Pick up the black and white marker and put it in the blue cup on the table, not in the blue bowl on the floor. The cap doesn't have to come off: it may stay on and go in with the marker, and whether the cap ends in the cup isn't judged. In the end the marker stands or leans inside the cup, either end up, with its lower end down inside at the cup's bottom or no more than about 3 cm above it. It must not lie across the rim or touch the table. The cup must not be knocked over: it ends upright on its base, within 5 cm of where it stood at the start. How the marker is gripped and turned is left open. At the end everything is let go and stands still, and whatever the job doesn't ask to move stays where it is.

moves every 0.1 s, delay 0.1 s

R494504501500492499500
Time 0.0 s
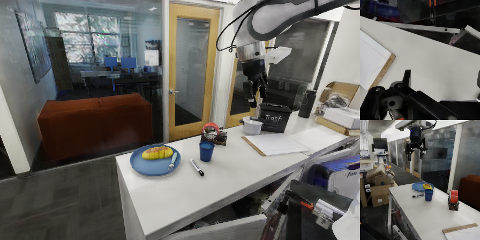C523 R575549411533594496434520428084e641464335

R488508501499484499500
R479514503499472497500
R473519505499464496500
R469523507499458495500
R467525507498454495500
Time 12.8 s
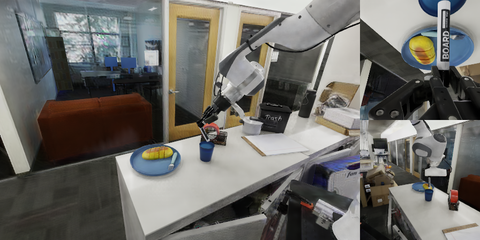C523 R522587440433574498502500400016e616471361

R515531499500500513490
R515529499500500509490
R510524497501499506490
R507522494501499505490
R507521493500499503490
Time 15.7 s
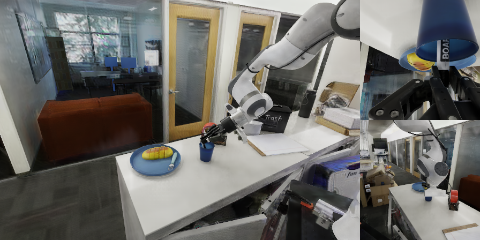C523 R527606440421562497503499400016e611478372

R501499499500500500520
R501499499500500500512
hold
hold
hold
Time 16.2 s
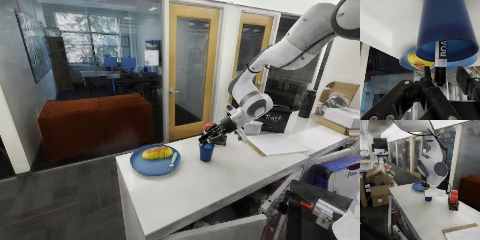C523 R528606439421562498503499400036e611478372

hold
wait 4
R510488500
R521477500
R529456500500500499540
R534440499499500500540
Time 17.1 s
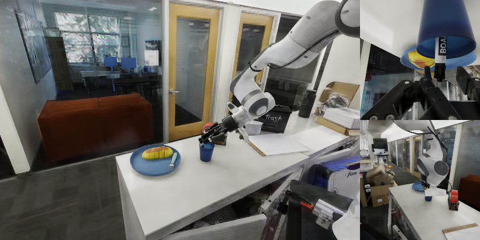C523 R531603440421562498503501400040e615475368

R529433497499500500540
R523434494498500501535
R514455490497499501527
R508476489496499501518
R504494490496498500509
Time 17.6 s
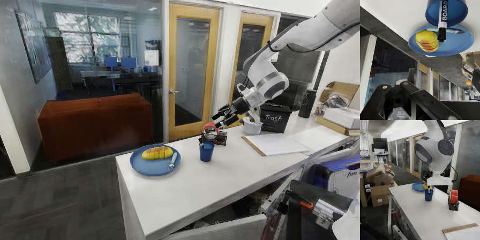C523 R539581442421562501501504400083e625468357

R502503492495498500500
R501505495495498500500
R500503497496498500500
R500502499497499500500
R499502501
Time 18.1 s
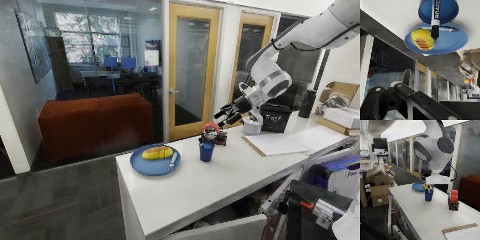C523 R540581439421562499502501400084e627467356

R498502501
R497502502
R496501502
R496500503
R497499503
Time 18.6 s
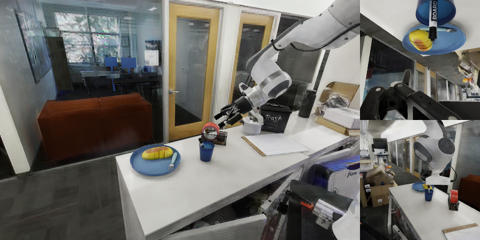C523 R540582439421562497503499400084e626468356

R498499503
R500500503
hold
hold
hold
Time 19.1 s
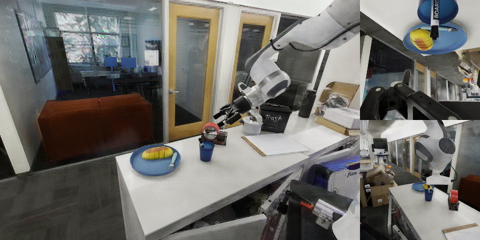C523 R539582440421562498503500400084e626468356

hold
hold
hold
hold
hold
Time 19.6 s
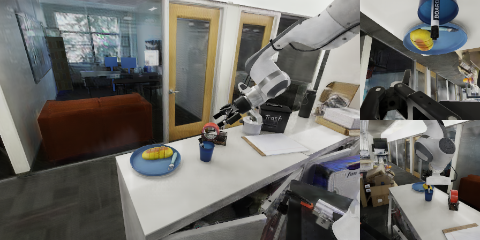C523 R539582440421562498503500400084e626468356

hold
hold
hold
hold
hold
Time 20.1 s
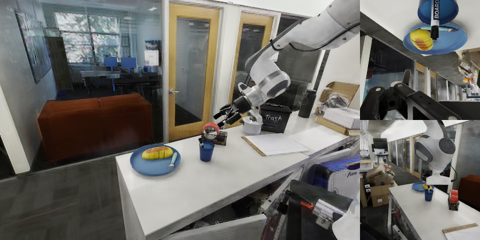C523 R539582440421562498503500400084e626468356

hold
hold
hold
hold
hold
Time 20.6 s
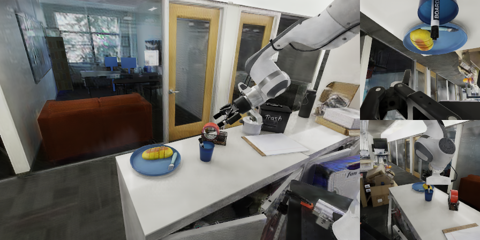C523 R539582440421562498503500400084e626468356

done
